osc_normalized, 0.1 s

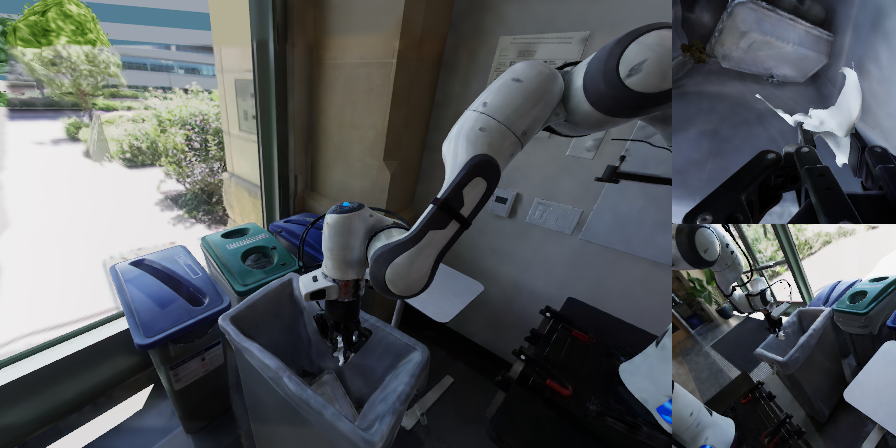R 485 375 167, -11 4 -99, -95 -29 9, 28. Camera 198 686 698, 65 -61 -44, -66 -75 6

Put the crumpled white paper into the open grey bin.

[-0.018, 0.007, -0.049, 0.012, 0.016, -0.017, 1.00]
